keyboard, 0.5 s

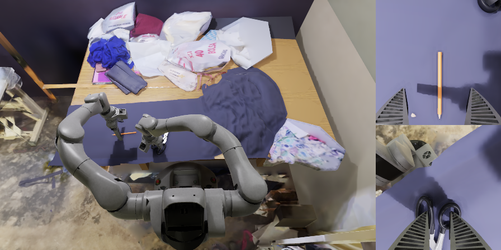R -198 1262 565, 5 99 10, -87 0 50, 39. L -431 1236 666, 8 100 1, 12 0 -99, 119. Camera 1285, -1 87 49, 100 1 0

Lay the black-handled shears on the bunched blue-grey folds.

L> x1
